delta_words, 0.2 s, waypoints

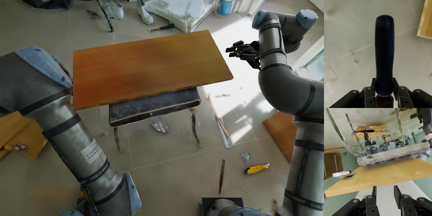R 321 558 571, -98 0 -17, 17 -22 -96, 36. L -505 893 523, 0 100 0, -99 0 14, 34. Camera 1027, 1 89 45, 100 -1 0

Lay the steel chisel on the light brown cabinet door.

R tipaway 0 open 1 L right 1 up 131 away 3 ccw 1 close 34
